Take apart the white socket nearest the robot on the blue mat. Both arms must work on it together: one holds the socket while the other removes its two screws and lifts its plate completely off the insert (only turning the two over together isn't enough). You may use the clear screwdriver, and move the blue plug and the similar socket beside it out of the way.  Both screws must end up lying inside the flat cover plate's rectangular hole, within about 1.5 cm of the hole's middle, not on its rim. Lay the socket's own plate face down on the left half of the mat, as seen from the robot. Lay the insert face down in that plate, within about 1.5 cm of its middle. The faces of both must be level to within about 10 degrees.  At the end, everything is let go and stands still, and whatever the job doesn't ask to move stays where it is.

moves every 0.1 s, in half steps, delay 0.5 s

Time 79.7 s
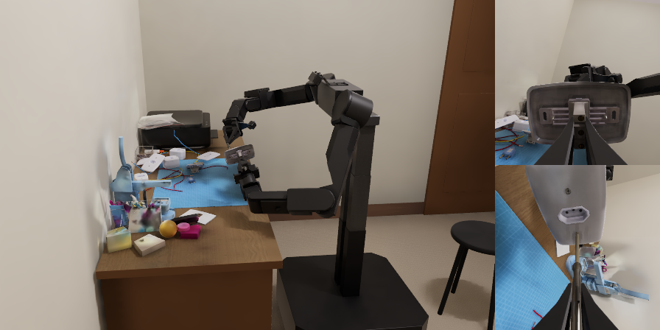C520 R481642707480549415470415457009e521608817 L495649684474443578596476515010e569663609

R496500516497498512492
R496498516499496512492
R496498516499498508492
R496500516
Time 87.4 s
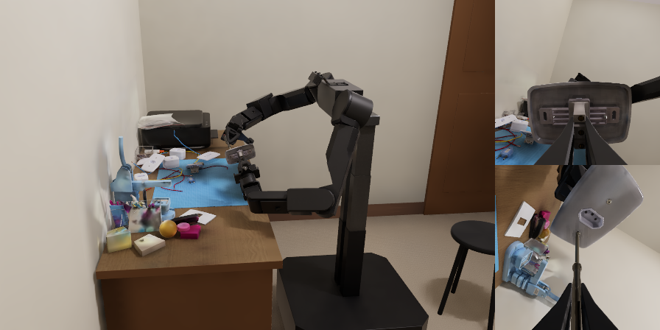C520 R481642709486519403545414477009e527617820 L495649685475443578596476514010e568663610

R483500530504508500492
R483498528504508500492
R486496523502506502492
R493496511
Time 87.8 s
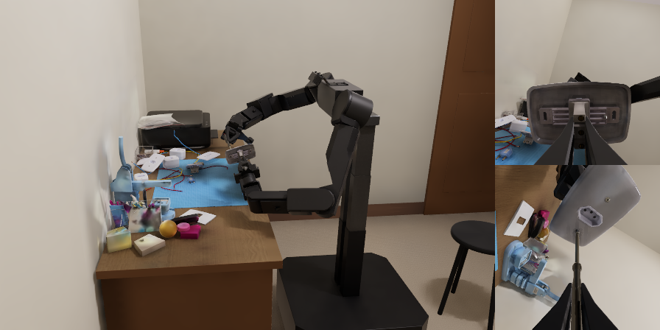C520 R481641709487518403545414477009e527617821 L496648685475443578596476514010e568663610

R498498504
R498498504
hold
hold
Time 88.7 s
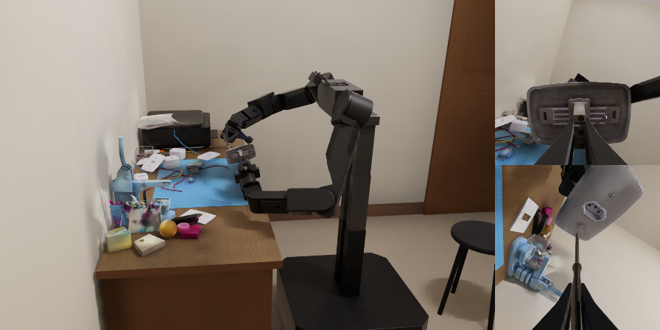C520 R480641713484520403544414475009e529616823 L496648685475443578596476514010e568663610

R497492530508514465492
R497484532508518457492
R499478530506518456492
R499482530508518457492
R495484532508518457492
R493482533508518457492
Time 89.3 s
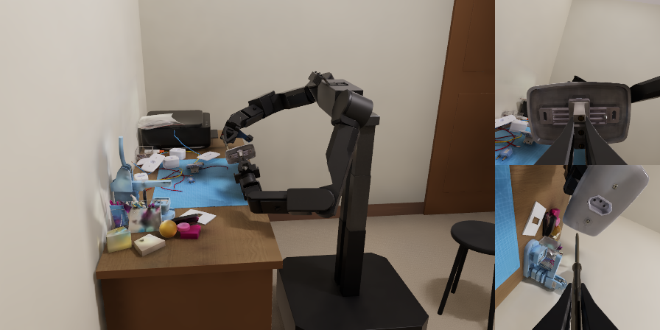C520 R478643717480525405527409470009e530614825 L496648685475443578596476514010e568663610

R490490539508520457492
R487496545508520457492
R485516565507522452492
R484526577505522452492
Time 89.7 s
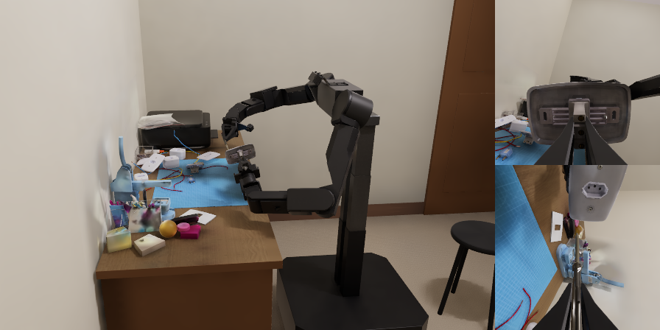C520 R477643724479540411486408462009e532608828 L496648685475443578596476514010e568663610

R488552595503520454492
R494568602500518456492
R503586609501518454492
R513602608501518452492
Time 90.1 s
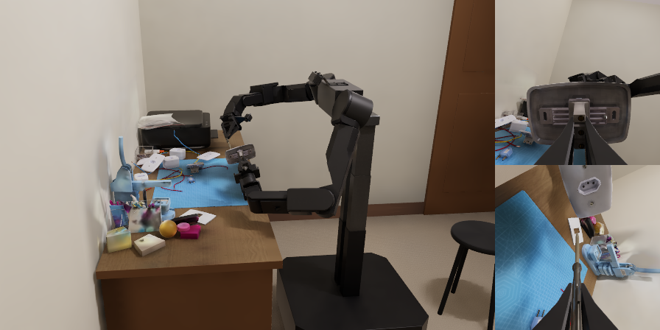C520 R479643732485552416450423461009e534603830 L496648685475443578596476514010e568663610

R515602606501516454492e515524508
R513596606500516456492e506526501
R513596606501518454492
R509590607500516456492
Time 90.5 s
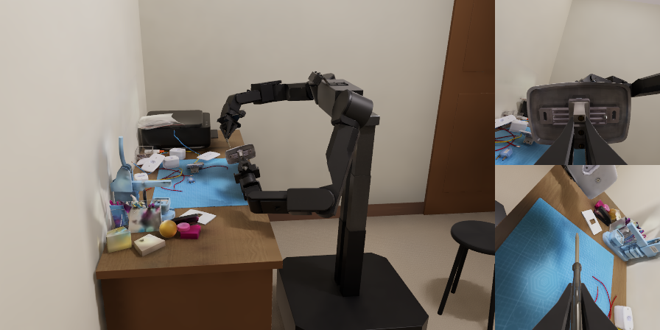C520 R479650749493555417425442468009e538602834 L496648685475443578596476514010e568663610

R512596600500516458492
R515602588502514460492
R509596547501506472492
R500588520500504484492
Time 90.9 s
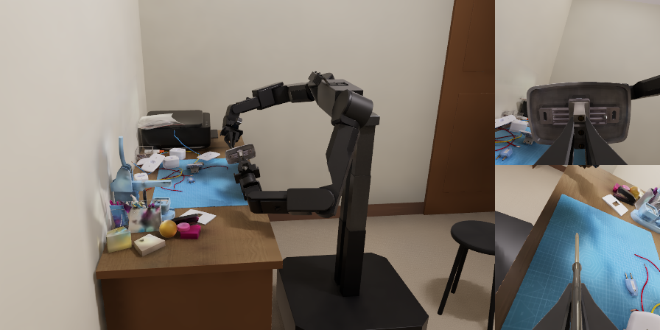C520 R483667768505553415408470476009e540605835 L496648685475443578596476514010e568663610

R499576506499500494492
R502572504
R504556498
R503544490
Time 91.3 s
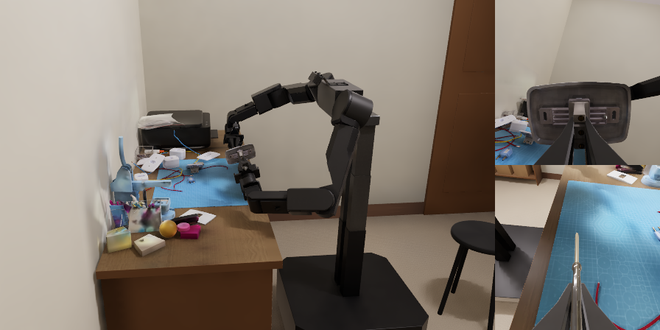C520 R486682790510550414401495486009e538608832 L496648685475443578596476514010e568663610

R502526484
R504518484
R504514484
R504514484
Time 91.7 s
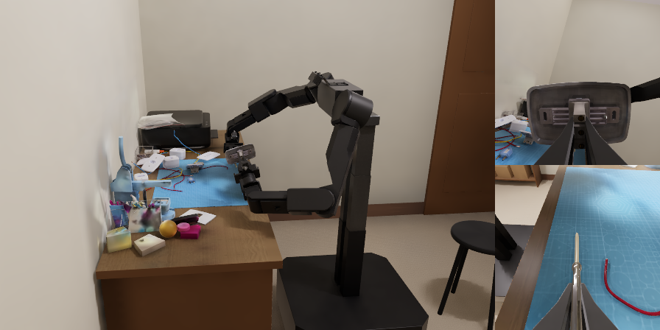C520 R486694794510548413401498488009e532615826 L496648685475443578596476514010e568663610

R506514484
R503512486
R503506492
hold
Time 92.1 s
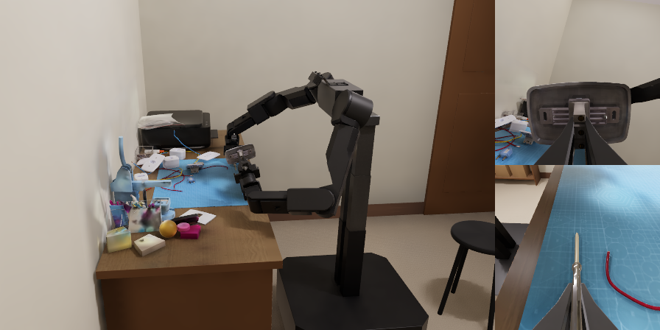C520 R486697794509549413401498488009e531617825 L496648685475443578596476514010e568663610

hold
hold
R500500500500500498514
R500500500500500498514
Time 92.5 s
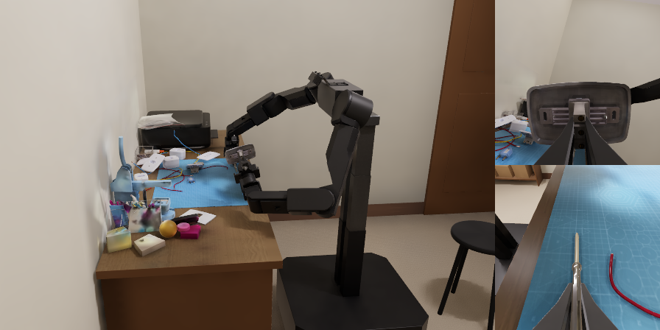C520 R486698792511548413401499487009e530618824 L496648685475443578596476514010e568663610

R500500500500500500511
hold
hold
hold
hold
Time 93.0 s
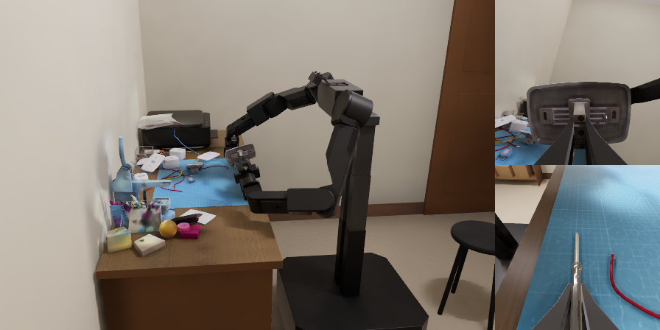C520 R486699792511549413401499487014e530618823 L495648685475443578596476514010e568663610

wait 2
R500480500
R500462500
R497430490
R493400491500502502500
R486396456496500502500
R490410419496498500500
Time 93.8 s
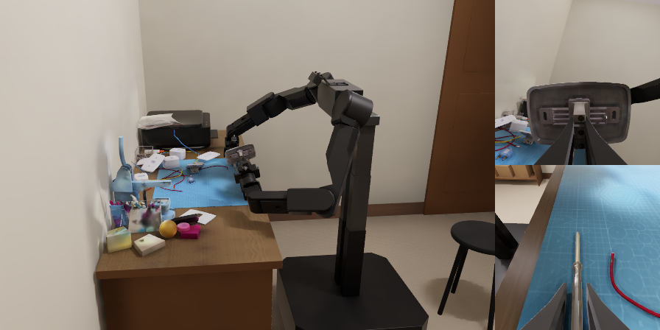C520 R487699792512549413401500487020e530618824 L495648685475443578596476514010e568663610

R495432411496496498500
R495440425494496499500
R491448435
R493460449496496502500
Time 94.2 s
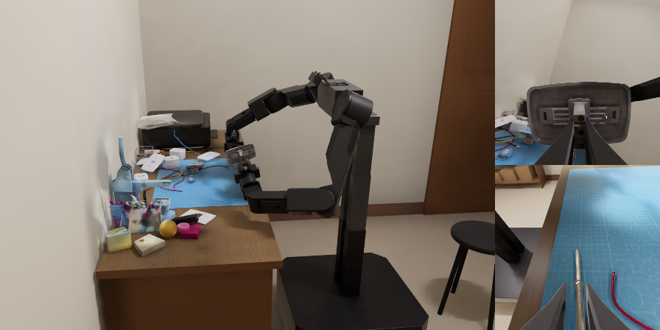C520 R488689788514550414401505487020e533613828 L495648685475443578596476514010e568663610

R495462445496496500500
R492458437498498498500
R493450431496496500500e474472483
R493458447e475468485
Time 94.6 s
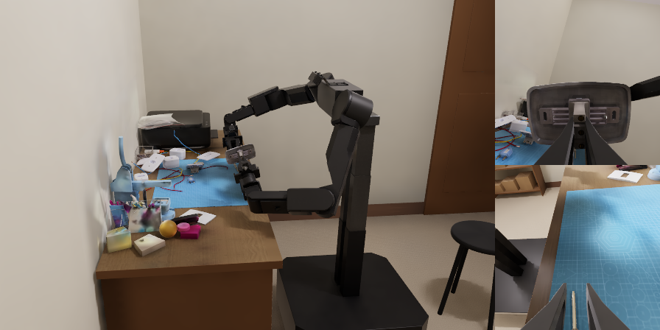C520 R487678774514549414401509488020e534610830 L495648685475443578596476514010e568663610

R501470454504494498500
R499466446
R501460432500494498500
R499460446496494500500
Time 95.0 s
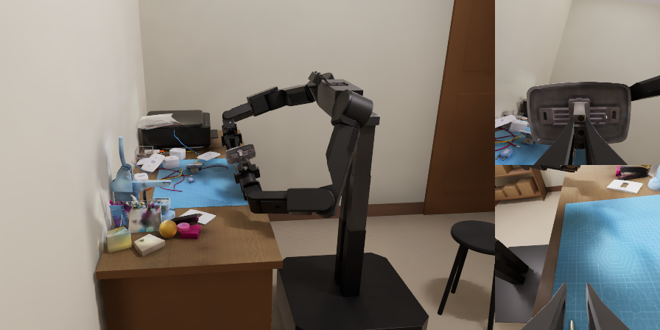C520 R486671763515546412401512489020e533610828 L495648685475443578596476514010e568663610

R501468450500494500500
R499464446500498498500
R501454432500496498500
R502462444
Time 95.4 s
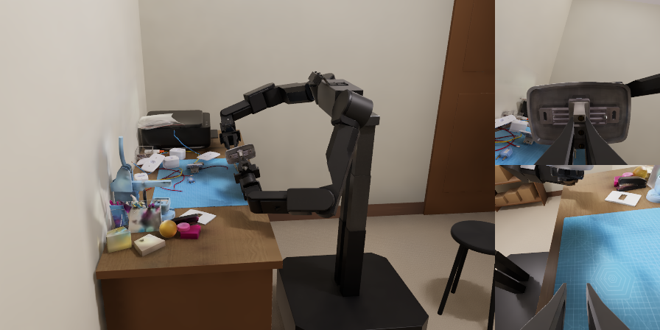C520 R485665752517545412402514489020e529605826 L495648685475443578596476514010e568663610

R505468448500494500500
R499464446498498498500
R501454434498496498500
R501462446
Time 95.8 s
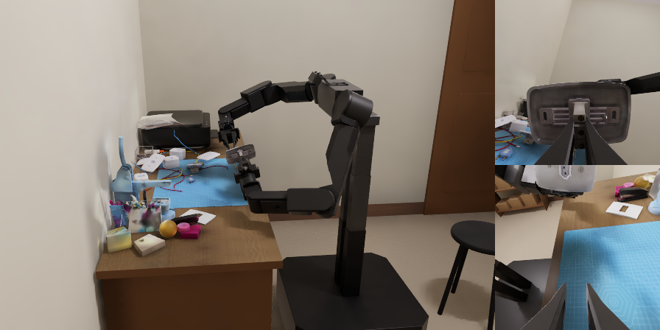C520 R484659742518544412402517489020e524602822 L495648685475443578596476514010e568663610

R505466450500494500500
R501464446500498496500
R501454432
R503462446500496500500
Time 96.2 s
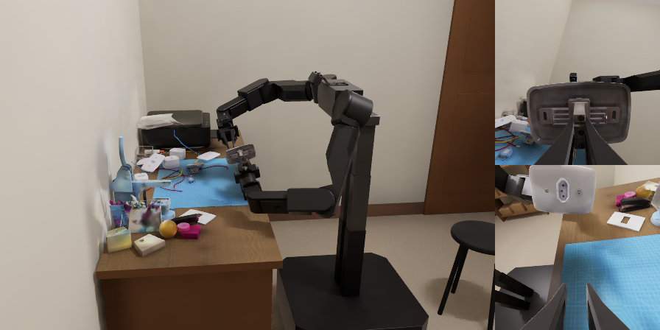C520 R483653731519543412403520488020e520598817 L495648685475443578596476514010e568663610

R507472450e486496477
R505480452500500498500e486502478
R510474445496496498500
R513482449498494498500
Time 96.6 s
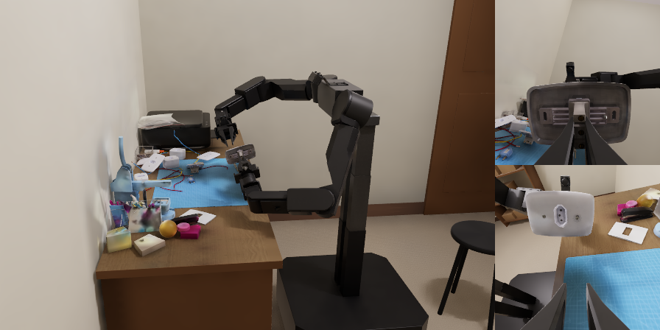C520 R483647720521542412403522488020e516595812 L495648685475443578596476514010e568663610

R510492463
R507498475
R508500481
R510500481
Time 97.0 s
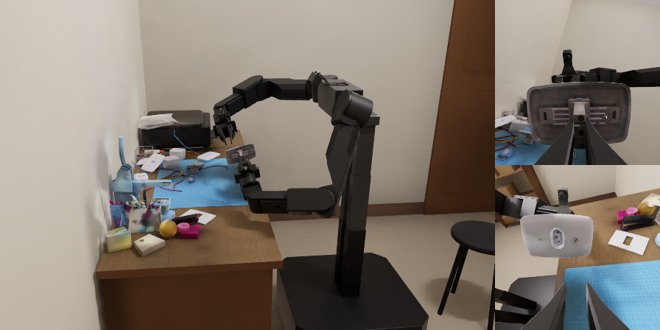C520 R482643710522543412404524488020e512593807 L495648685475443578596476514010e568663610

R510500481
R510502483
R510506483
R512508485
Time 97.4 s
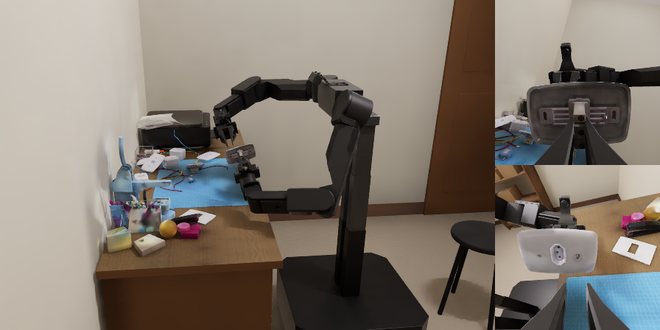C520 R483643703523542412404525487020e510593802 L495649685475443578596476514010e568663610

R511506489
R509502493
R506500497
R506500497
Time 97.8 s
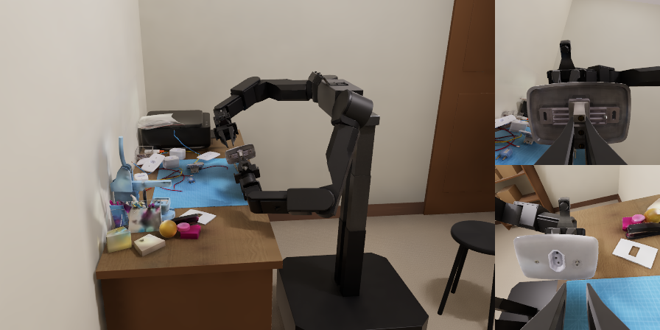C520 R484643701523542412404524487020e509594801 L495649685475443578596476514010e568663610

R506500497
R506500497
R504500498
hold
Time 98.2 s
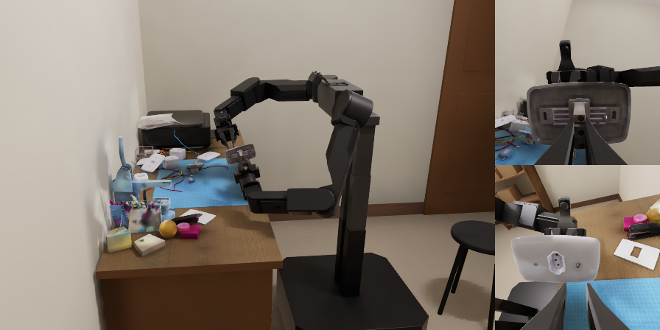C520 R485644699523542412404525487020e509594800 L495649685475443578596476514010e568663610

hold
R503504488
R504510478
R507510475
R506508481
R499504488
R499502494
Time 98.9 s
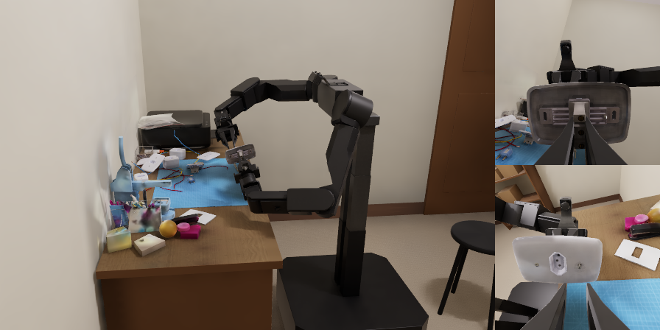C520 R485644699523542412404525486020e508595799 L495649685475443578596476514010e568663610

R499502492
R499504490
R499504486
R499504486
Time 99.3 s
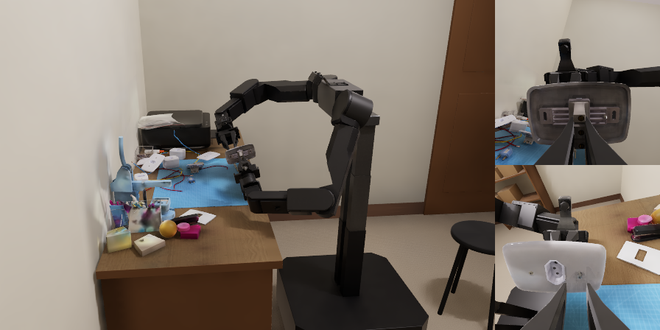C520 R486646695524542413404525486020e507596797 L495649685475443578596476514010e568663610

R499502494
R494500499
R494498503
R494498503
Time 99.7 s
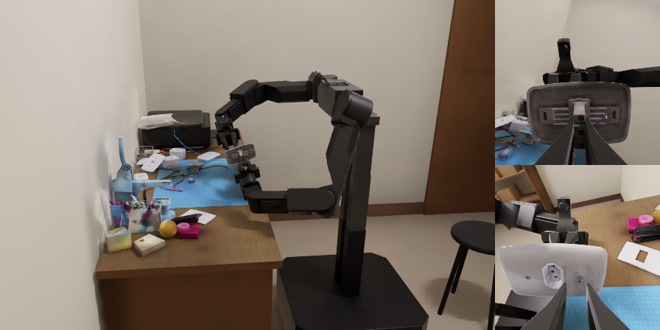C520 R487647693524542413404525486020e507597795 L495649685475443578596476514010e568663610

R494498503
R494498503
R494498503
R494500503
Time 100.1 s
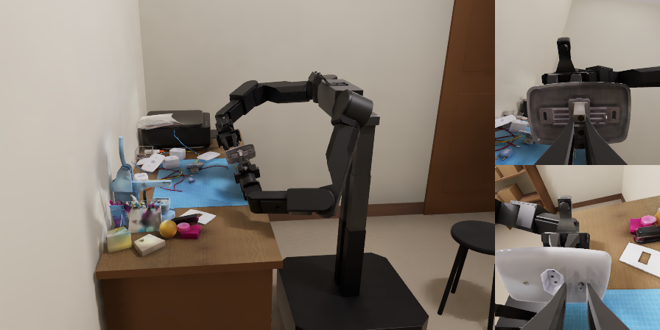C520 R487647691524542413404525485020e506597794 L495649685475443578596476514010e568663610

R496500504
R496498502
R498500502
R498500502
R498502500
R496504500
R496506500
R494508495
R497508492
R499506488
R504506484
R504506484
R503506486
R501504488
R501502490
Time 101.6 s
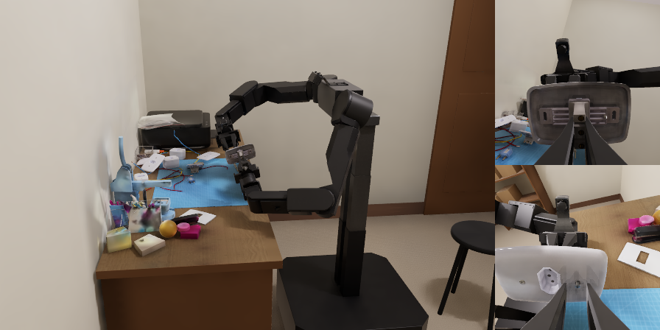C520 R487648691524542412404525486020e506598794 L495649685475443578596476514010e568663610

R501502492
R501502492
R501502492
R503502492
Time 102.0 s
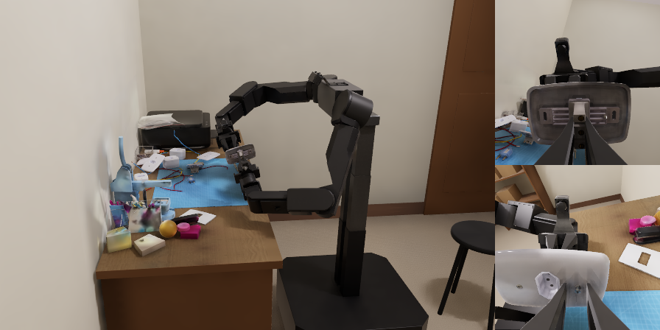C520 R487649690524542412404525486020e506598793 L495649685475443578596476514010e568663610

R500500500
hold
hold
hold
hold
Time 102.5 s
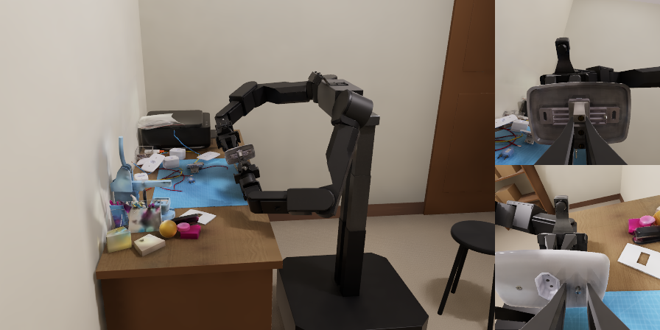C520 R487649689523542412404525486020e506598793 L495649685474443578596476514010e568663610

R496500500500502500495
R496502500500502500495
R498500500500500500494
R498502500500500500494
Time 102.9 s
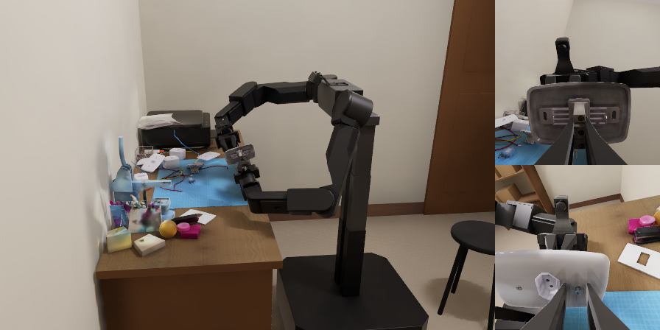C520 R486649689524542413404525486020e505598792 L495649684474443578596476514010e568663610

R496502500500502500495
R498502500500502500495
R498502500500502500495
R502502502500500500495
hold
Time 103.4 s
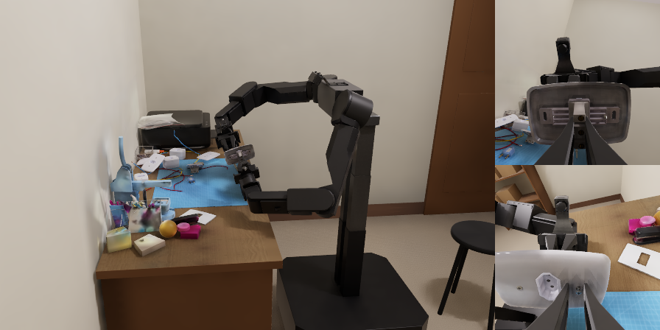C520 R486649689524542413404525486013e505598792 L495649684474443578596476515010e568663610

hold
R502500504499498506500
R499500506499496510507
R497498508499496512500
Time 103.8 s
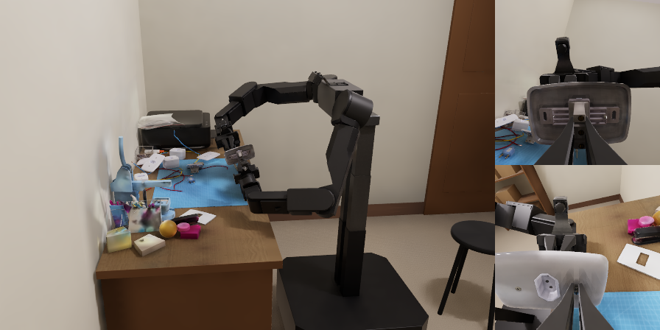C520 R486649689523542412404525486004e505598792 L495649684474443578596476515010e568663610

R495496510497496512500
R497494512497496512500
R492494515497496512500
R494492516497498510500
R490492519497500510500
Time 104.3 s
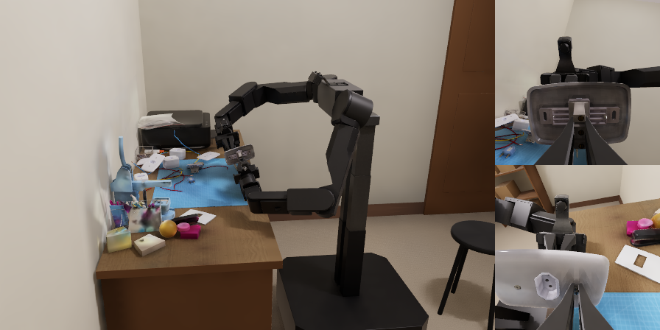C520 R486649689523543413403519484004e505598792 L495649684473444578596476515010e568663610

R489490525497500506500
R489488529498502504500
R487490527
R487490527
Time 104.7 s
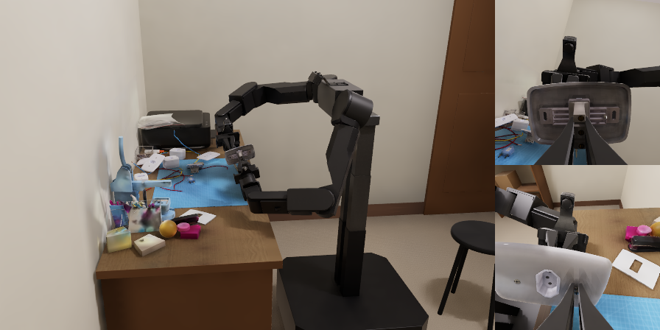C520 R486649689524543413403510479004e506599793 L495649685474444578596476514010e568663610

R491488527
R487488529
R487486527
R488488519
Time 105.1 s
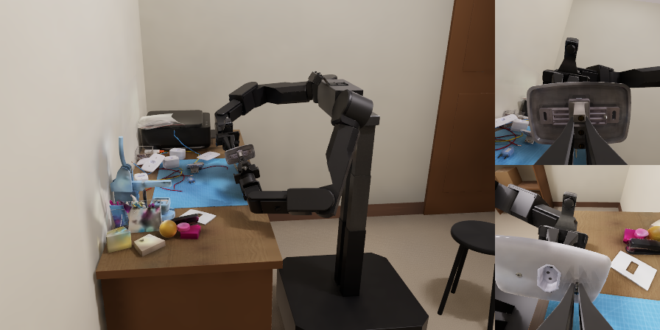C520 R486648691523543413403506477004e506599794 L495649685474443578596476514010e568663610

R490490515
R490490515
R490490515
R490490515
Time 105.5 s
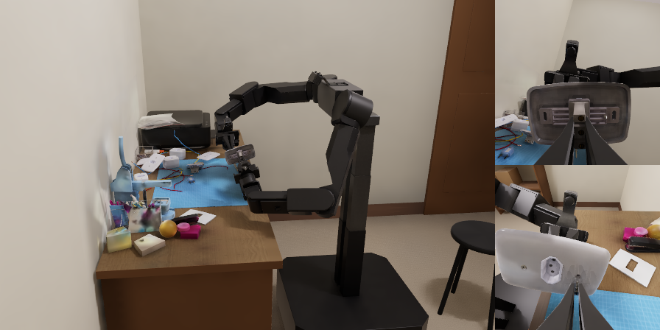C520 R486648693523543413403507477004e507598796 L495649685474443578596476514010e568663610

R493490511
R495490506
R500492502
hold
hold
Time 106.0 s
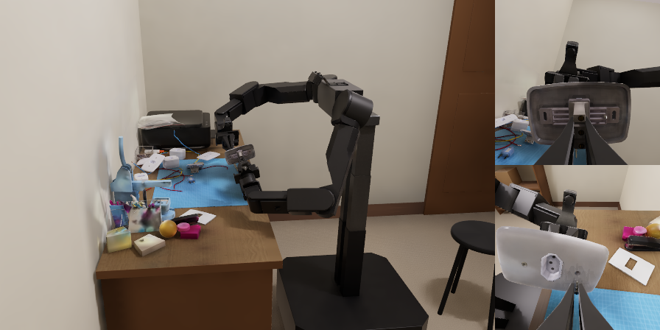C520 R485648695523543413403507478004e507598796 L495649685474443578596476514010e568663610

hold
hold
hold
R482510476508514501500 L508500483500494504491
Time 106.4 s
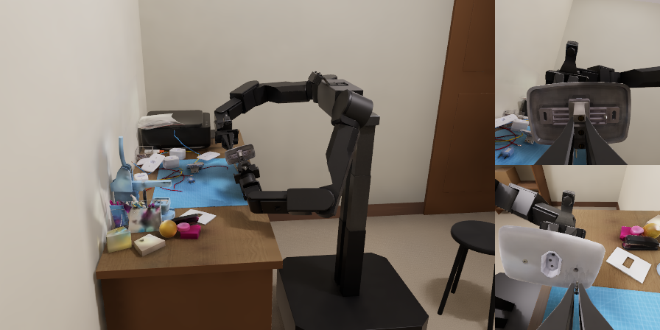C520 R485647696522543412403506478004e507598797 L495649685474443578596476514010e569664610

R466518454514530503500 L517498468497488510491
R463528424518538504500 L528496445496480516491
R470540396520542500500 L537500429496476518491
R484556382520536498500 L538494423498474518491
R489568386519532496500 L537490427498474520491
R488594404515530491500e481570392 L539490430498474520491
R482614416515528489500e491584391 L539492430496474520491
